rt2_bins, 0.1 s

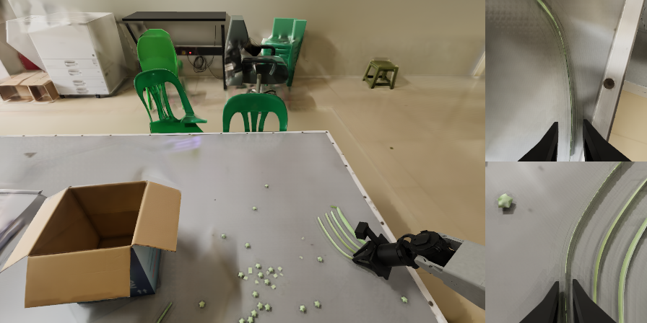R 536 -290 19, 36 45 -82, 79 -61 1, 12. L 284 384 38, 17 -47 -87, -94 -33 0, 21. Base. Camera 157 57 693, 78 0 -63, 0 -100 1

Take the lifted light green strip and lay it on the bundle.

0 128 128 128 128 128 128 215 127 128 122 128 128 128 192 128 128 128
